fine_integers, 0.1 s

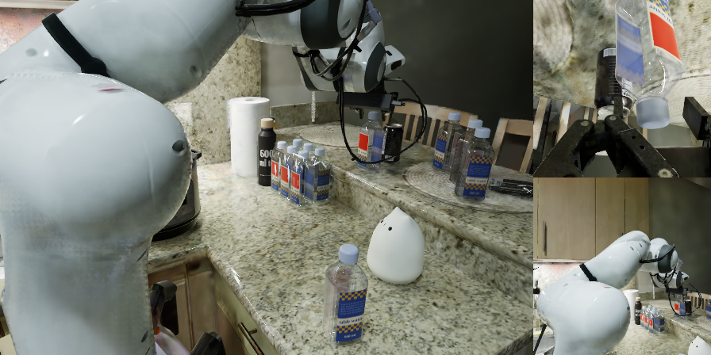R 887 242 501, 62 21 -76, -31 95 1, 60. Camera -62 -302 706, 64 68 -35, 72 -69 0
88673,24197,50146,-3720,24079,1538,6041

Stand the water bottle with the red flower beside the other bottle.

89688,24497,50088,-3763,23925,1538,6045
